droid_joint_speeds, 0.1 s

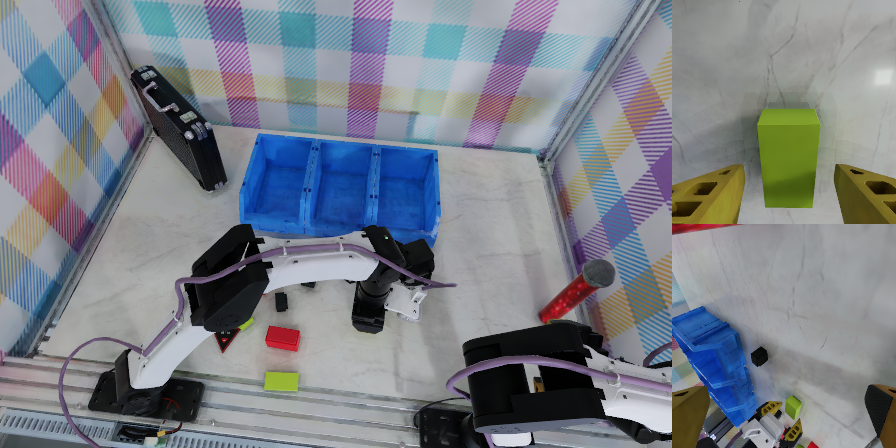R joints -86 67 42 -81 -43 -7, 121 -403 129, 65 26 -71, -74 2 -67, 93. L joints -63 133 110 -65 -1 31, 209 -98 34, 1 -1 -100, -100 8 -1, 54. Camera -128 -44 833, 57 4 -82, 10 -99 2

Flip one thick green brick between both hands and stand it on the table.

[0.00, 0.00, 0.00, 0.00, 0.00, 0.00, 0.00, 0.00, -0.01, -0.02, 0.01, 0.00, 0.00, 0.42]
